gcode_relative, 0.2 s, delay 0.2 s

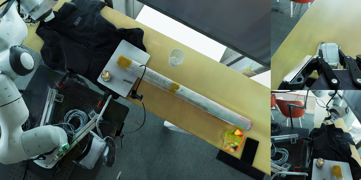R 530 526 50, -35 59 -73, 88 47 -4, 40. Camera 289 -334 1480, 12 6 -99, 49 -87 1

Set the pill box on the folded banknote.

G91 G1 X-0.3 Y0.2 Z-6.1 A0.0 B0.0 C0.0 S30.0
